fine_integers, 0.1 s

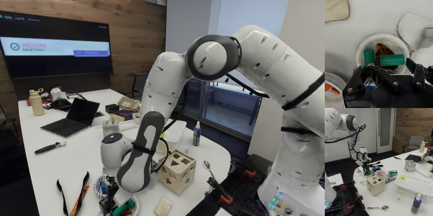R 446 386 39, 0 0 -100, -18 98 0, 73. Camera -15 572 669, 70 -63 -35, -66 -75 3
44569,38564,3930,-2891,31242,-53,7287

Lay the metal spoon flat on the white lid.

43345,37611,5772,-2979,31277,65,7193
